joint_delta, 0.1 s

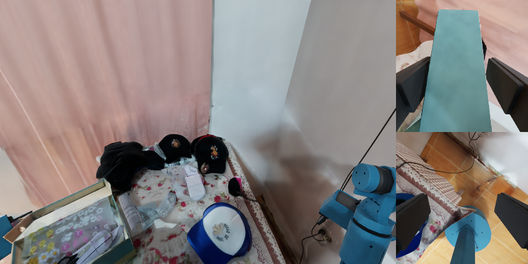R joints 135 -107 92 115 -27 -143 -152, 388 -421 218, 26 0 -97, -66 -73 -17, 72. L joints -105 -65 41 -50 -78 68 -20, 532 734 50, 90 -28 -33, 41 32 85, 54. Torso joints 274. Base. Camera 55 -1 804, 84 1 -54, 0 -100 -1

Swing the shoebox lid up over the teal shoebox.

L502496487493479498559501 B500500500
